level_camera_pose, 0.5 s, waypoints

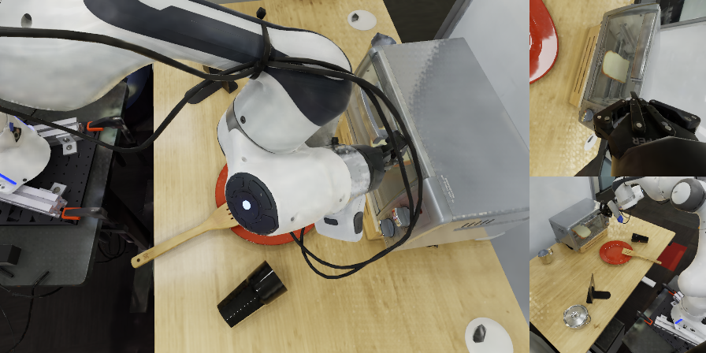R 226 508 284, 70 54 46, 45 -84 30, 0. Camera 747, 0 90 44, 100 0 0
R556627321570554546545416530000

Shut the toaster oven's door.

R563631319571553547544415529000
